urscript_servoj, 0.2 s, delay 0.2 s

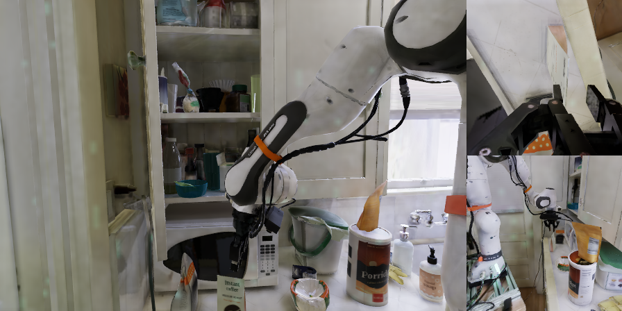R joints 10 -2 0 -143 13 151 -42, 495 96 204, 14 13 -98, -65 76 1, 32. Camera -64 460 576, 84 -54 -8, -54 -84 -1
servoj([0.1711, -0.0363, -0.0012, -2.5031, 0.2271, 2.6345, -0.7317])
rq_move(161)

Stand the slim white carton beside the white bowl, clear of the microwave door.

servoj([0.1759, -0.0161, -0.0021, -2.5055, 0.2664, 2.6684, -0.7915])
rq_move(162)
